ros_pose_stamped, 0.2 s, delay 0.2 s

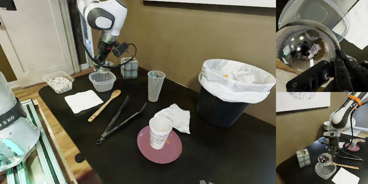R 430 242 180, -18 36 -91, -85 -53 -4, 4. Camera 90 -447 501, 58 60 -55, 74 -67 6
pose: {position: {x: 0.4297, y: 0.2424, z: 0.1804}, orientation: {x: -0.857, y: 0.473, z: 0.169, w: 0.118}}
gripper: {position: 0.0042}

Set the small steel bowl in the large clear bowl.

pose: {position: {x: 0.4274, y: 0.2491, z: 0.1369}, orientation: {x: -0.874, y: 0.446, z: 0.156, w: 0.115}}
gripper: {position: 0.0002}
